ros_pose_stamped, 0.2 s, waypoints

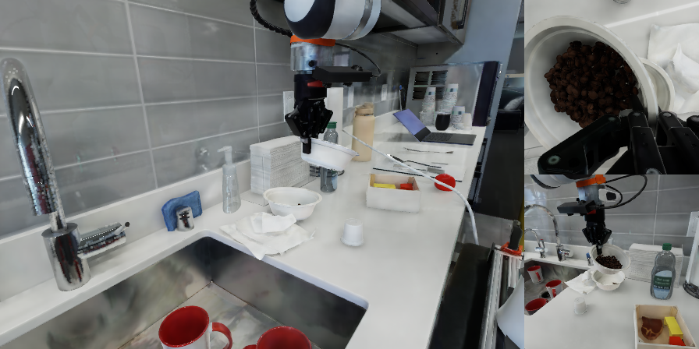R 450 -85 195, 1 -1 -100, 22 98 -1, 8. Camera 108 462 338, 64 -71 -31, -75 -66 -4
pose: {position: {x: 0.4496, y: -0.0848, z: 0.1948}, orientation: {x: 0.109, y: 0.994, z: -0.006, w: 0.007}}
gripper: {position: 0.0076}

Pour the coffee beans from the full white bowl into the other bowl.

pose: {position: {x: 0.4855, y: -0.0130, z: 0.1991}, orientation: {x: 0.125, y: 0.991, z: 0.038, w: 0.005}}
gripper: {position: 0.0078}
